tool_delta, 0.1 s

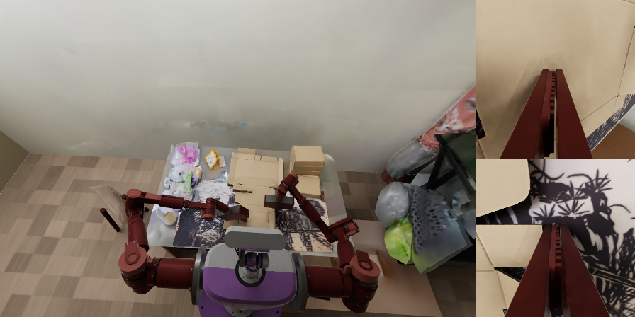R 257 1269 480, 4 100 0, 99 -4 -11, 0. L 68 1266 415, 62 78 -6, 78 -62 -9, 0. Camera 1286, 2 83 56, 100 -2 0

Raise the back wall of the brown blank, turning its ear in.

R499497491501500500500 L499498500502499500500
